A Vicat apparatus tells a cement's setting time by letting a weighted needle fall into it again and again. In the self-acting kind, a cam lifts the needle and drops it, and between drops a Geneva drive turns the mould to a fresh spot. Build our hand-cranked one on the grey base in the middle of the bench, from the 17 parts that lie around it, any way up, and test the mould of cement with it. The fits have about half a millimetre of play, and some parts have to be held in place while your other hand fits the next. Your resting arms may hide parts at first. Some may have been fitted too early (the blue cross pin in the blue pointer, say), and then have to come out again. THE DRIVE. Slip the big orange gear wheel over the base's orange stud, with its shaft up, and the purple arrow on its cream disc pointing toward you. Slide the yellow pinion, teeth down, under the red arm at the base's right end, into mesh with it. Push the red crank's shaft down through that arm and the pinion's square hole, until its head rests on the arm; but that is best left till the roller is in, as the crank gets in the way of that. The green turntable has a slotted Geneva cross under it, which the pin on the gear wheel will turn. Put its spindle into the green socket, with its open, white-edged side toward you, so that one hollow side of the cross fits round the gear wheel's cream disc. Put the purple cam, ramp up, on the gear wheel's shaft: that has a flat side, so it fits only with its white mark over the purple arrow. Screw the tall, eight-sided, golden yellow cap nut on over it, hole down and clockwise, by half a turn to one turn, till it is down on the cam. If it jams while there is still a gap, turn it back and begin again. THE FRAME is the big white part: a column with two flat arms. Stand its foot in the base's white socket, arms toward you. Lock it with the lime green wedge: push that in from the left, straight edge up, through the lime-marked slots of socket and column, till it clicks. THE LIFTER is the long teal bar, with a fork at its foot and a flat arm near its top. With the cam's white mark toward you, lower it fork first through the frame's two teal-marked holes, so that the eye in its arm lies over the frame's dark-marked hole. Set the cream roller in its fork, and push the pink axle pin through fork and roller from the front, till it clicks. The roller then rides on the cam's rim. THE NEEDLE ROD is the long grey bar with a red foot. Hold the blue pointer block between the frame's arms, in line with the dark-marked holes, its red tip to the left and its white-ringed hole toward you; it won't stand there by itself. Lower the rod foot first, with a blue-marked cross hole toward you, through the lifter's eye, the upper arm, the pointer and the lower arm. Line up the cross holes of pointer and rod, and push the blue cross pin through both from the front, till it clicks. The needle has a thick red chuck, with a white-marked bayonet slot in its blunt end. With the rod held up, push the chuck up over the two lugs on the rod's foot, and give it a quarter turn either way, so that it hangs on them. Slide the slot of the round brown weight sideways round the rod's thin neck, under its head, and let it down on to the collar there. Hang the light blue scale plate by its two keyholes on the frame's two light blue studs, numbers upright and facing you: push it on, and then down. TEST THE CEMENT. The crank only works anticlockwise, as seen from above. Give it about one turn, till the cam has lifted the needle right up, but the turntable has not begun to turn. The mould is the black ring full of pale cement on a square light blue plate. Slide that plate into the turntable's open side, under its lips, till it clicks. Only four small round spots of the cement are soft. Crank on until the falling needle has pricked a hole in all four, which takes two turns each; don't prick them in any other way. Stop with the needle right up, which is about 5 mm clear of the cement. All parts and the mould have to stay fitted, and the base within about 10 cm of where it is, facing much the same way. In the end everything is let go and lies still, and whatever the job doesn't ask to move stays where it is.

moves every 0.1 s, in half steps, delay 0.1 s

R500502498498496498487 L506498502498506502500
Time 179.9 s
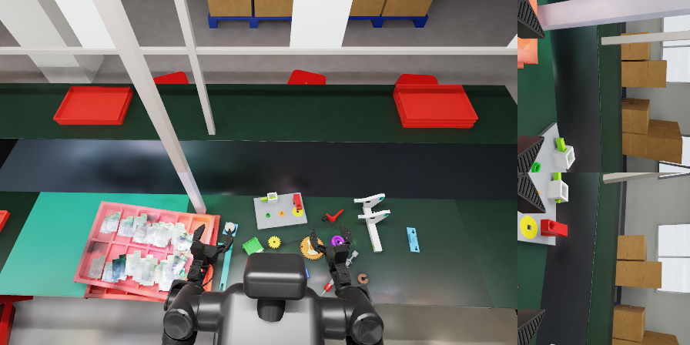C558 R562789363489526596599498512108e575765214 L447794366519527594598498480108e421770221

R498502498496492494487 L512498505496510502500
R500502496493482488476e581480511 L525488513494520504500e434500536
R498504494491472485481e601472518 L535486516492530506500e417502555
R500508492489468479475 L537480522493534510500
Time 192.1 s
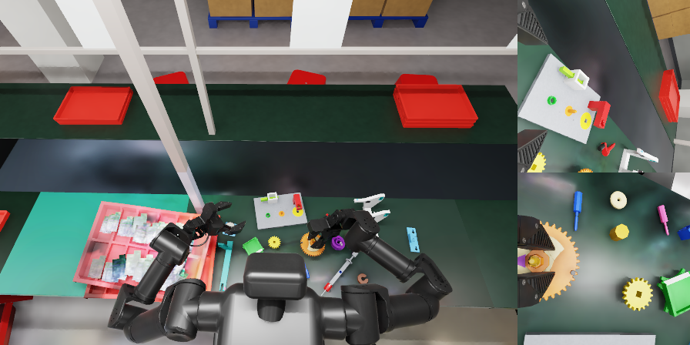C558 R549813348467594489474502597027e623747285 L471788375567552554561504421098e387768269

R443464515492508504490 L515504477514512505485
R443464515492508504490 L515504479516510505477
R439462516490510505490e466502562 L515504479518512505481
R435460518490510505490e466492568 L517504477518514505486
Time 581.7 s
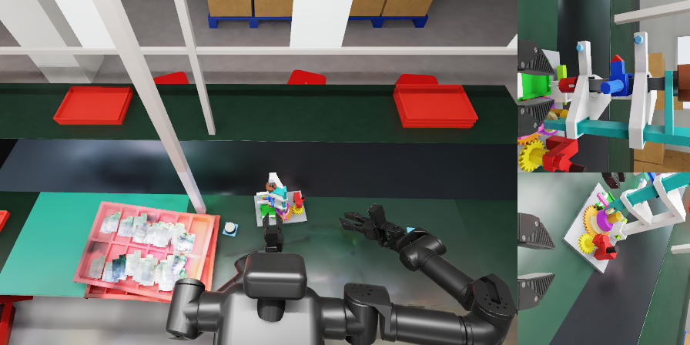C558 R583792368448566555577508564030e634702260 L505801378501535594600501499030e429790271

R562510496486514493495 L463478492498520502500e420478509
R568512492484516493500 L460478500496524502500
R560508494486514493500 L456480507498520502500
R560512494486514493500 L458480506498520504500
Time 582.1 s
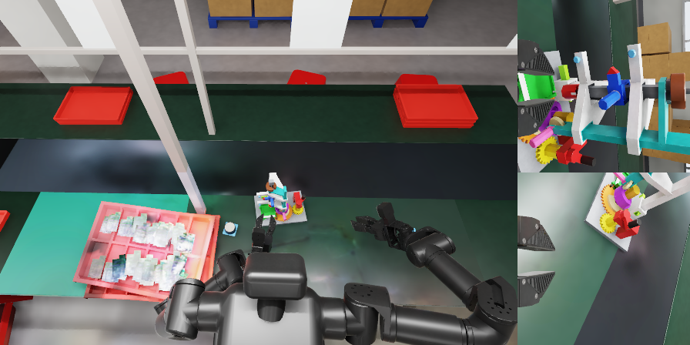C558 R595795366457574552583511555026e633700259 L500799375515539591599502483030e415786272

R566514494484516493500 L456482503496524504500
R560512496486516493500 L456478507498522502500
R558510499486516493500 L456480507498522504500
R564512496484516493500 L456480505496524504500
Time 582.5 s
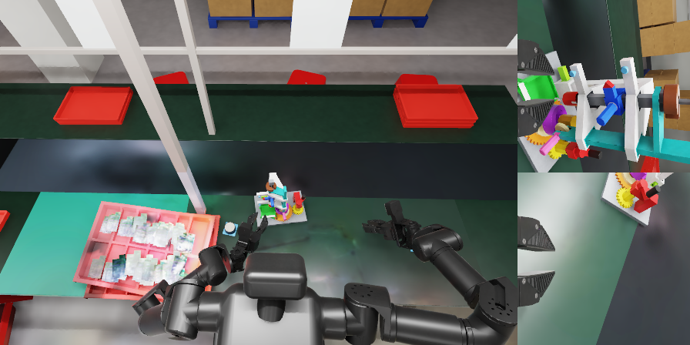C558 R609799363468583545590512542025e633701260 L492797375532543585593502464030e397776274

R560510498486514495500 L458480508498520504500
R558512497486514495500 L458480508498520504500
R562514494484516493500 L458482504496524502500
R558512499486514493500 L458480508498522504500
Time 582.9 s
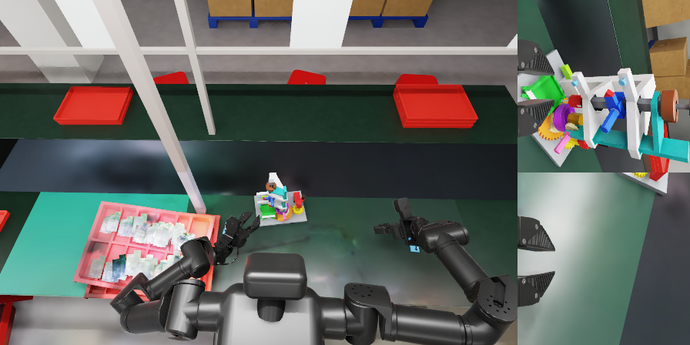C558 R623803360476590537595513530025e634703263 L485794375546547575585502447030e384764276

R556512499486514495500 L458484506498522504500
R562514496484516493500 L458484504496524504500
R558512499486516493500 L458488508496520504500
R558512501488516495500 L458484508498522504500
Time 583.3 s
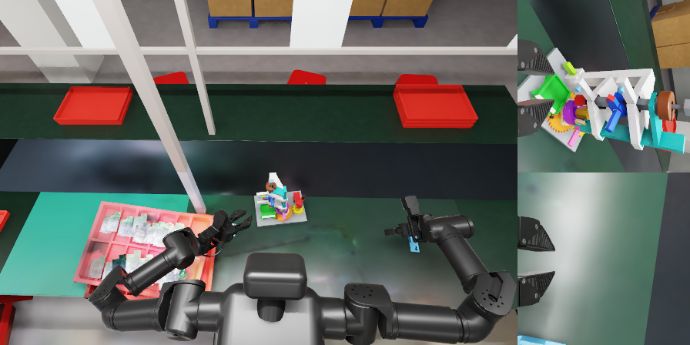C558 R634806358484595528598511519025e634707267 L479792374557550565575501434030e375750278

R564514496486516495500 L458486504496524504500
R556512497486514495500 L458486508496520504500e484456507
R554512499486514495500 L477492509500510502500
R556514499486516495500 L488496509
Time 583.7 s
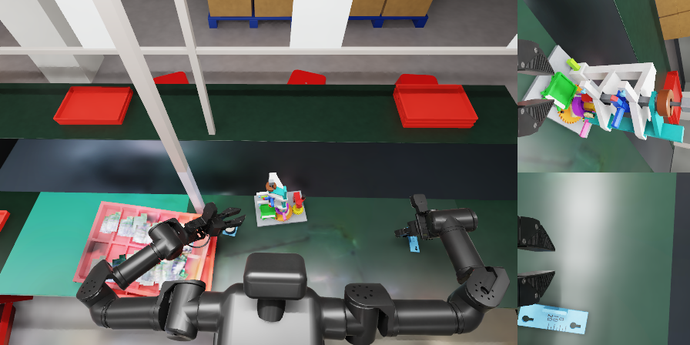C558 R649810355492598517600507506025e634713275 L472789375567553552562499422030e371739280

R550514499486516495500
R526506504492508498500 L498496502
R518504507496506498500 L498496502
R528506500494508496500 L498496502
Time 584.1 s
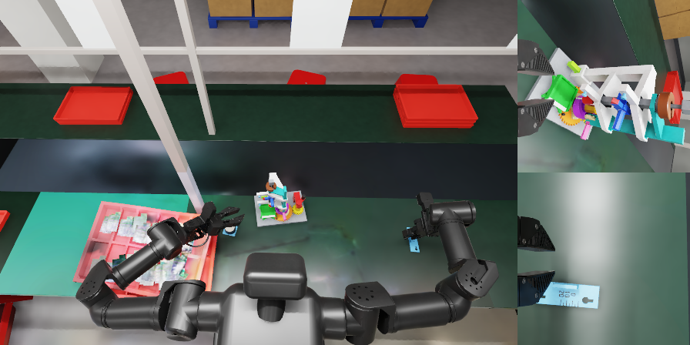C558 R657812354496600509600504497025e632719282 L471789375567553552562500421030e371738279

R524508499492508498500
R516506501494506500500
R514504503496504500500
R514504501498504498500
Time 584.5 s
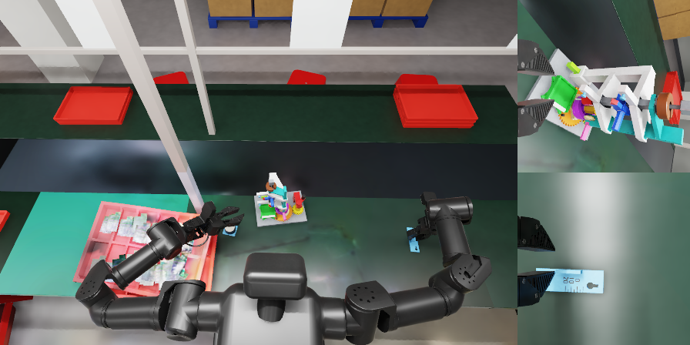C558 R663814353499600503600502492025e630721288 L471789375567553552562500421030e371738279

R510504501498504498500
R510504499496504498500
R510504501
R506504504498502500500e495492516
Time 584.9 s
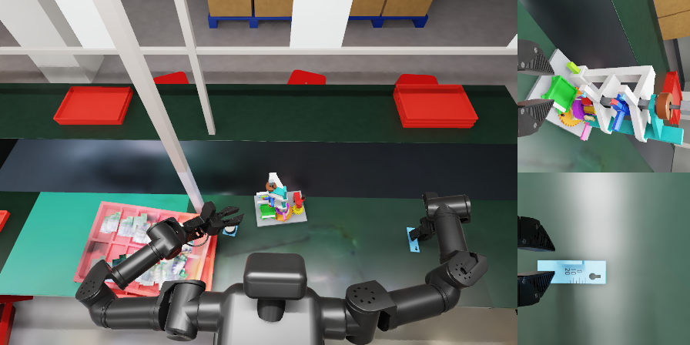C558 R666814352500600501599500489025e629722290 L471789375567553553562500421030e371738279

R504500504e497492510
R502496506
R498498504
R498500504
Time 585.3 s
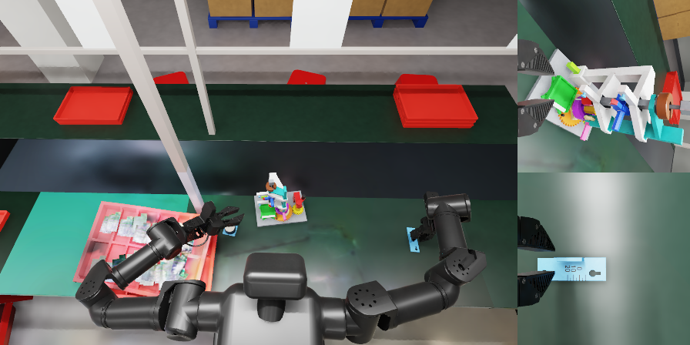C558 R667815352500600500599500488025e629722292 L471789375567553553562500421030e371738279

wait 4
R500506504
R500514506
R498530508
R499544510
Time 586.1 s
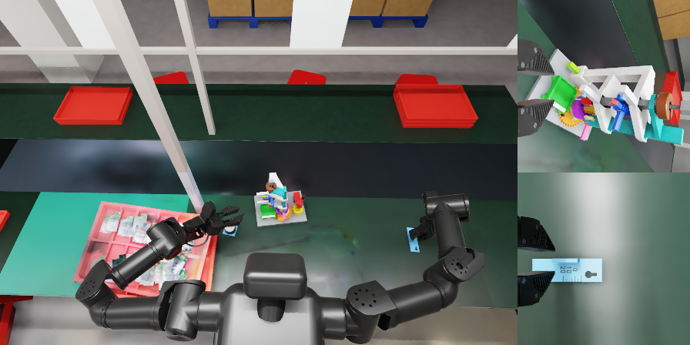C558 R667817354500600501599500488025e628723294 L471789375567553553562500421030e371738279

R498548508500498500500
R498544504
R502538496
R500534496
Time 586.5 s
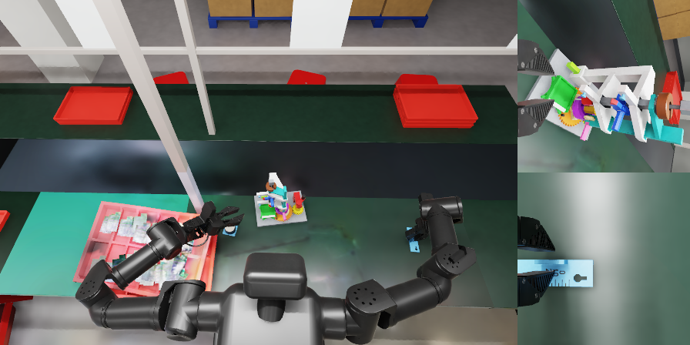C558 R666825356500600501599500489025e626726297 L471789375567553553562500421030e371738279

R500520496
R500508496
R502502498500500500474
R502502496500500500474
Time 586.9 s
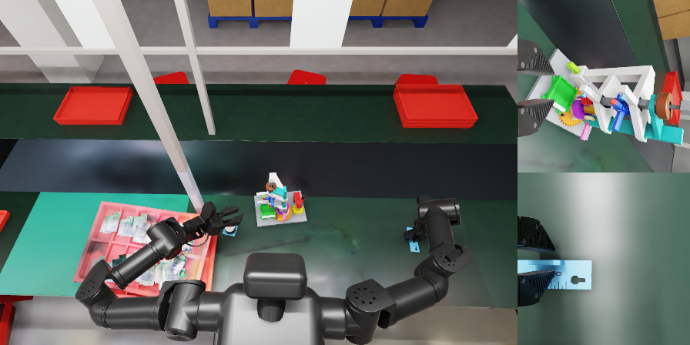C558 R666828356500600501599500489021e625728298 L471789375567553553562500421030e371738279

R502502496498500500483
R502502496498500500494
R498500498500500500494
R498500498500500500494
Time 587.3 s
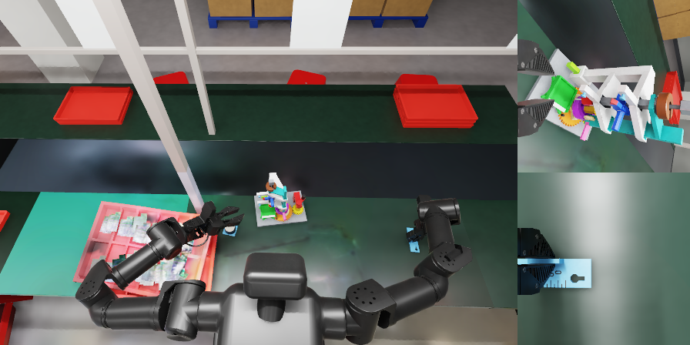C558 R667828356500600501599500489006e625728298 L471789375567553553562500421030e371738279

R500496498
R500490500
R500474500
R502460502
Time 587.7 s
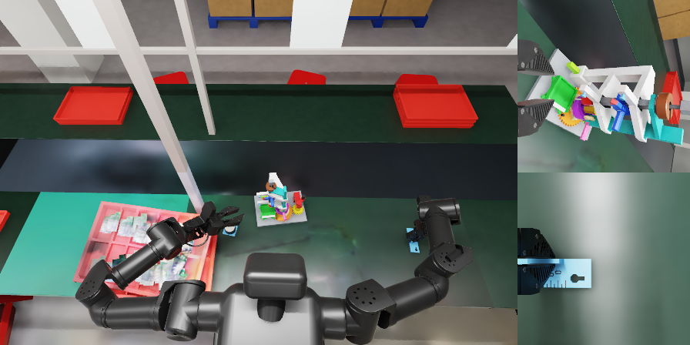C558 R666827355500600500599500489006e626727297 L471789375567553553562500421030e371738279

R504448504
R502442506
R502462506
R502486506e502484500
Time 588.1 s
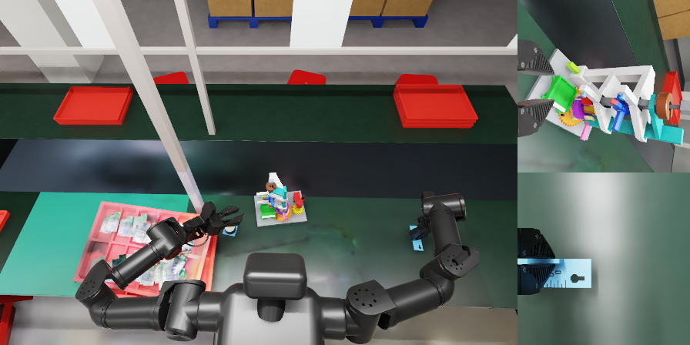C558 R666819355500600500599500489006e627724296 L471789375567553553562500421030e371738279

R502496502e500488502
R508494500
R506496502
R504498502
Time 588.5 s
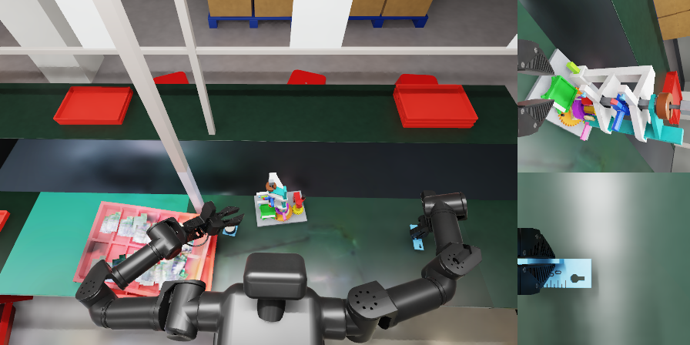C558 R666817356500600500599500489006e627722296 L471789375567553553562500421030e371738279

hold
hold
hold
hold
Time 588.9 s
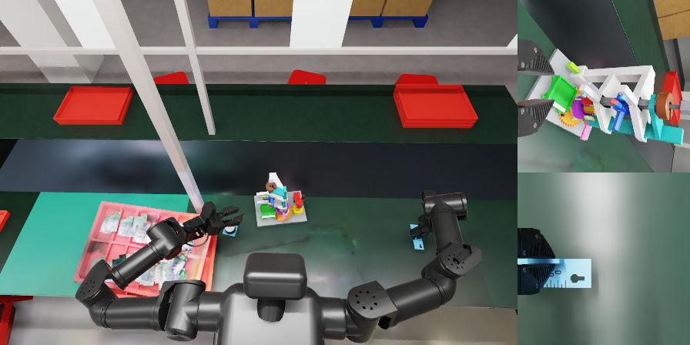C558 R666817356500600501599500489006e628722295 L471789375567553553562500421030e370737280

hold
R486496501504500500494 L491496488498496502500
R470494502508500500494 L483494479498492502500
R450490503512498499494 L488490469500492500500
R464494500508498500494 L480502467496492502500
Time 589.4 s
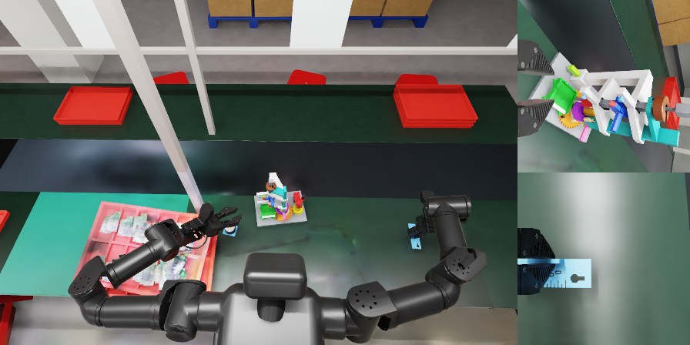C558 R662816357500600505599500489006e629721291 L469787373565553555565500424030e369731278

R460492500510498501494 L460494460496484502500e516578391
R448492503512498499494 L457484458500482502500
R438488500514496499494 L461480452500482500500
R432488502516496501494 L459482448498482500500
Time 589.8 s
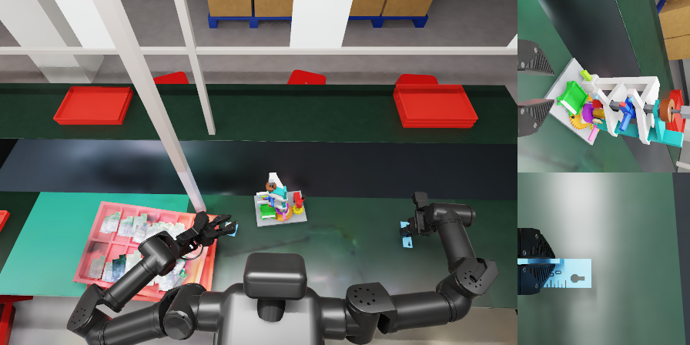C558 R652814358500599514599501490006e632717282 L462786365558555560572500431030e372741260

R432490498516496499494 L457482446498480502500
R456498495508498500494 L472488466498488502500
R454498495508498502494 L472488466498488502500
R440490502516498499494 L459486454498482502500
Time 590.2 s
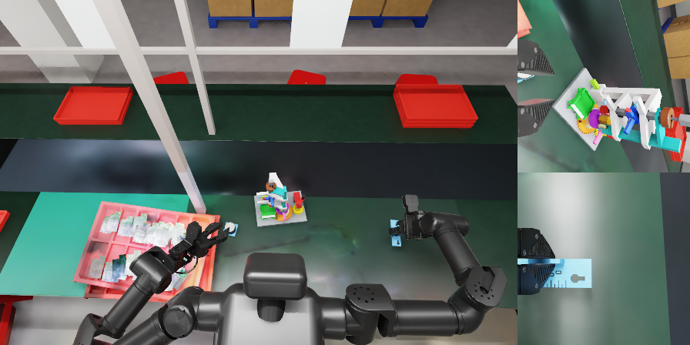C558 R640812359500597524600502491006e634713273 L455782356550556566579500439030e378744241

R426490498516496499494 L457484446498480502500
R451498493508496502494 L472492466498488502500
R452496497508496502494 L489498487e503478482
R440490502514498499494 L496502498e492480500
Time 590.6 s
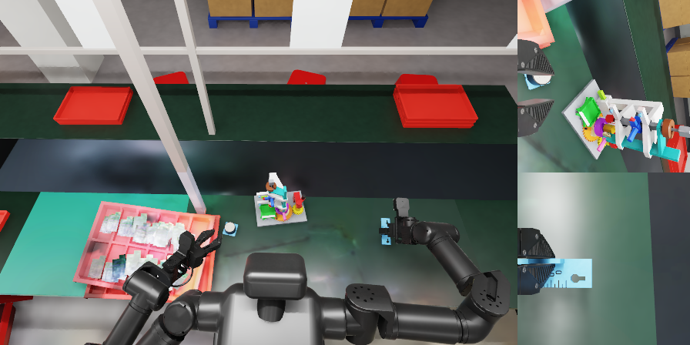C558 R629810360500594534600503493006e634709266 L449780348543557570585500447030e386742226

R422490501516496501494
R452498495508496502494 L496502500
R452496495510498499494e499506482
R440490504516498499494e499506480
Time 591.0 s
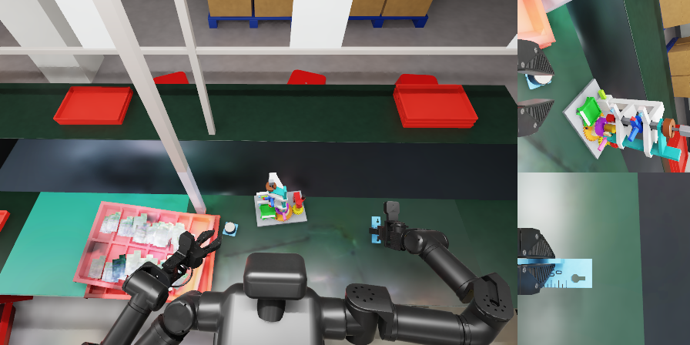C558 R618808361500590543600503494006e634707262 L449780347543557569585500447030e385739226

R418488503516496503494 Le490484503
R452492501510498501494 Le490480505
R450494499510496501494
R440490504516498499494
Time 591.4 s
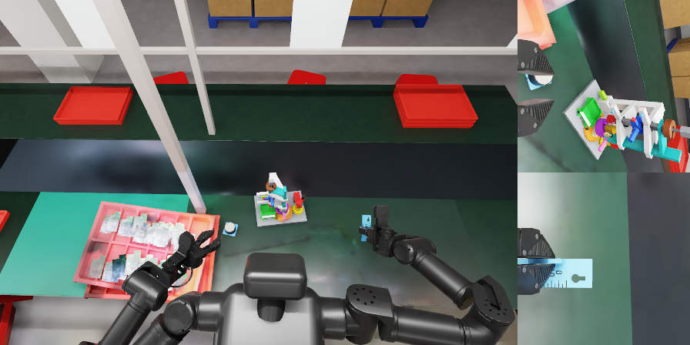C558 R606806362499585552600504496006e634708260 L448780347543558570585500447030e384738226

R422492499516496501494
R446498495508496502494
R446498497508496502494 Le490482505
R436490504514498499494 Le488480505
